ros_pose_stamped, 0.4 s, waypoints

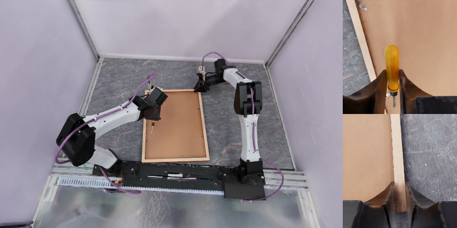R 492 -83 30, -2 87 -49, 100 2 0, 15. L 257 135 105, 52 -4 -85, -9 -100 -1, 16. Camera -166 33 910, 48 2 -88, 6 -100 1
right_pose: {position: {x: 0.4921, y: -0.0832, z: 0.0298}, orientation: {x: -0.606, y: -0.616, z: -0.352, w: 0.360}}
right_gripper: {position: 0.0155}
left_pose: {position: {x: 0.2568, y: 0.1352, z: 0.1047}, orientation: {x: 0.961, y: -0.043, z: 0.273, w: 0.007}}
left_gripper: {position: 0.0157}

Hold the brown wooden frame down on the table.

right_pose: {position: {x: 0.4926, y: -0.0647, z: 0.0554}, orientation: {x: -0.607, y: -0.615, z: -0.352, w: 0.360}}
right_gripper: {position: 0.0363}
left_pose: {position: {x: 0.2565, y: 0.1354, z: 0.1046}, orientation: {x: 0.961, y: -0.043, z: 0.272, w: 0.006}}
left_gripper: {position: 0.0000}
